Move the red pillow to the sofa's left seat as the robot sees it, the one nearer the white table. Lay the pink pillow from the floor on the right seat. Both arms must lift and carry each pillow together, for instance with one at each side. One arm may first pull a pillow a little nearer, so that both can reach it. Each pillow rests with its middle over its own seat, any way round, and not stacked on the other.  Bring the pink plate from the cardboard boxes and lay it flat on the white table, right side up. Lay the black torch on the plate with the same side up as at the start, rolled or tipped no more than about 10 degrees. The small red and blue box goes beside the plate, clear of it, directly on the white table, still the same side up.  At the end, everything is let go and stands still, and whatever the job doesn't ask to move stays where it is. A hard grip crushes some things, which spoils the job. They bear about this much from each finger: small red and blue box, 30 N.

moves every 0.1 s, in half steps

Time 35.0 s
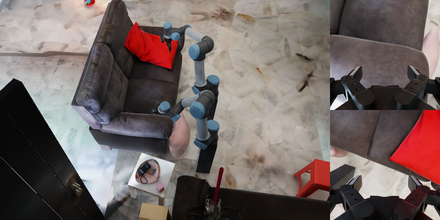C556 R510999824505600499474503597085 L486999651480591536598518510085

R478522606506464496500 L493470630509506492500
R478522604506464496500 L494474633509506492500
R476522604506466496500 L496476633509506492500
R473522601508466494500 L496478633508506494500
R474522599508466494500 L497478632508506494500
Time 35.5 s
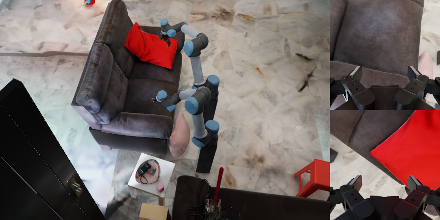C556 R504999847508599506448499585085 L485999681486589543599512506085

R474522599508464494500 L497480632508506494500
R474522599506466496500 L496480633509506492500
R472522598506466496500 L498482634509504492500
R475522597506466496500 L498482634506504494500
R476522598506466494500 L499484632506504494500
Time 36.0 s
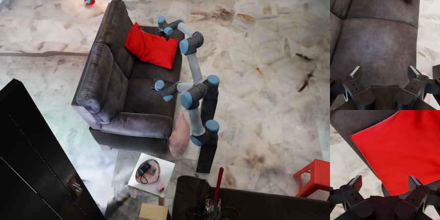C556 R498999867509599513428498570085 L484999709492587549600507504085

R478522598506466494500 L499484632506506494500
R478522598506466496500 L501486633506506494500
R480522599506466496500 L500488635506506496500
R480520599506466496500 L501488633506504496500
R480522599506466496500 L499488632506504496500
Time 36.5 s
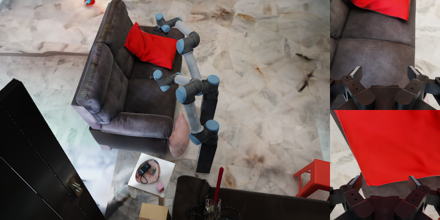C556 R492999891508597521411498545085 L483999742498584554600503500085

R483522597506466496500 L501486633506504496500
R483524597504466493500 L501488633506504496500
R485522585504470495500 L501490618504504495500
R486520575504474495500 L502492604504504495500
R495514542503486499500 L502496559
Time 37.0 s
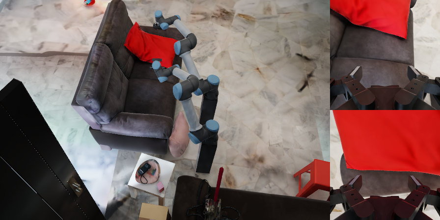C556 R488999911506596527402500522085 L483999768502582557600500497085

R498508518 L502500526
R504504501
hold
hold
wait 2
R505528516503502499500
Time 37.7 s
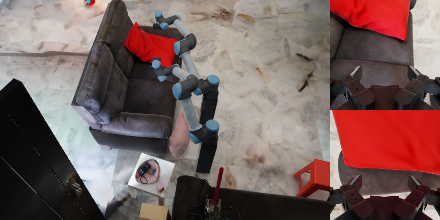C556 R488999912506596527402500521085 L483999770503582557600499496085

R510554535507502498500
R515578551511504497500
R517582556513504498500
R519588559513504498500
R519586559515504499500
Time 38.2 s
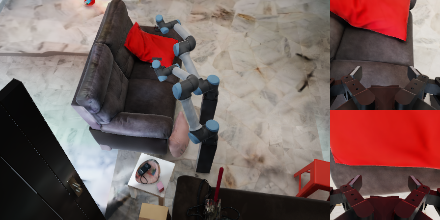C556 R491999923508593535403499524085 L483999770503582557600499496085

R515580551513504498500
R512574542511502497500
R506564521507502498500
R503556505
R500548487
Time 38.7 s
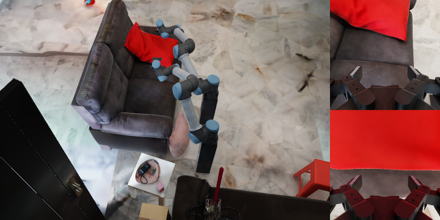C556 R493999930510591541403499526085 L483999770503582557600499496085

R497546478
R497534463
R498518455
R497510446
R496514442
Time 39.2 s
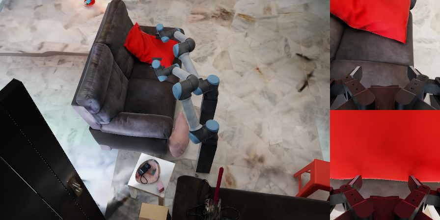C556 R494999922510590542403498526085 L483999770503582557600499496085

R495522437
R496528436
R496528429
R496526423
R496520417
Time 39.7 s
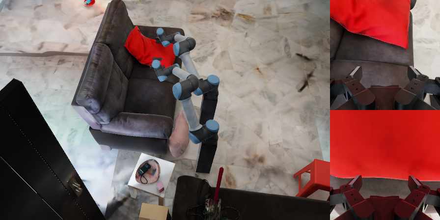C556 R495999909509590542404498526085 L483999770503582557600499496085

R495514418
R497508419
R496506421
R498504423
R498502423
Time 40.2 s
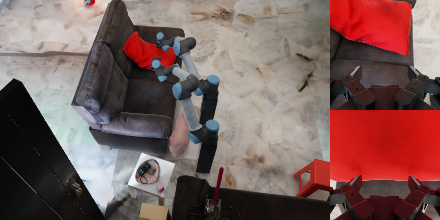C556 R495999892510590542403498526085 L483999770503582557600499496085

R498500423
R496500423
R494490435
R493482443
R488466479494500500500
